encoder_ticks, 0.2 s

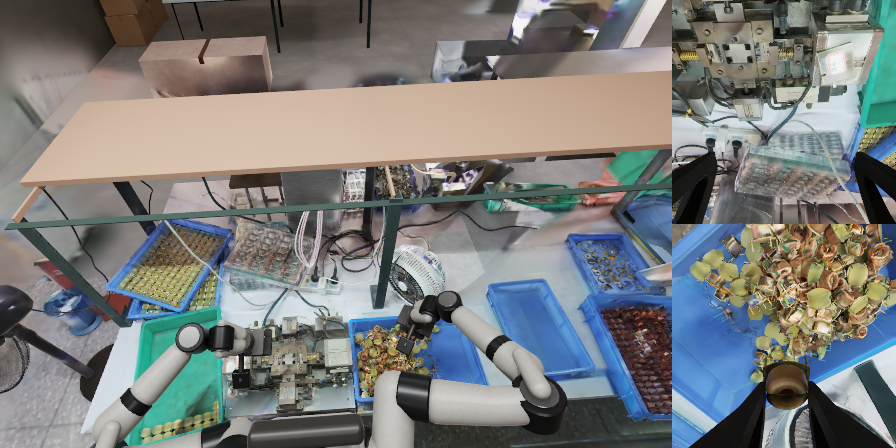R joints -18 104 -16 -134 -14 -31 -66, 344 -290 240, 1 -1 -100, 53 85 0, 27. L joints 49 100 100 -142 18 -50 -88, 296 189 326, 31 1 -95, 0 100 1, 89. Camera -124 -57 1288, 67 -1 -74, -4 -100 -3
1846,3232,1862,527,1886,1691,1302,27,2611,3181,3185,428,2256,1482,1050,89

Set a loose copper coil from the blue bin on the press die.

1845,3229,1864,531,1893,1686,1297,16,2610,3165,3168,456,2245,1455,1098,89
